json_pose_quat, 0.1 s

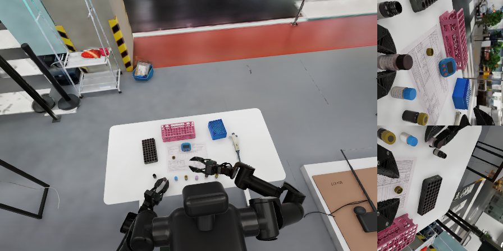R 409 18 130, 42 83 -36, 84 -21 50, 33. L 352 191 27, 81 -50 -30, -52 -85 1, 23. Camera -100 46 1366, 54 -3 -84, -10 -99 -3
{"right": {"position": [0.409, 0.018, 0.130], "rotation": [0.149, -0.555, -0.611, -0.544], "gripper": 0.033}, "left": {"position": [0.352, 0.191, 0.027], "rotation": [0.164, 0.777, -0.215, 0.568], "gripper": 0.023}}

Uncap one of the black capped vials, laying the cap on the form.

{"right": {"position": [0.387, -0.001, 0.147], "rotation": [0.136, -0.505, -0.648, -0.554]}, "left": {"position": [0.350, 0.184, 0.044], "rotation": [0.191, 0.769, -0.231, 0.565], "gripper": 0.008}}
